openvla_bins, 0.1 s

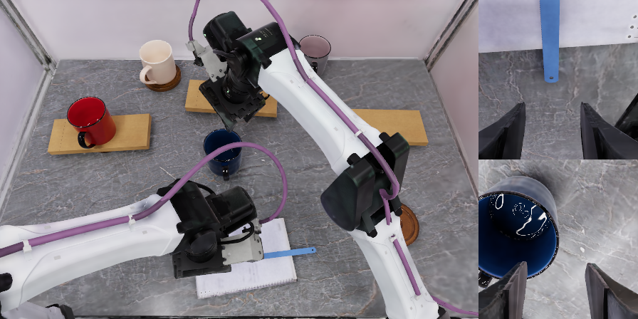R -9 -87 712, -25 19 95, 76 -57 32, 42. L -102 197 644, -1 49 87, 12 87 -48, 36. Camera 718, -1 -49 -87

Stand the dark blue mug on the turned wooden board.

125 127 131 130 126 129 127 128 128 128 128 128 128 110
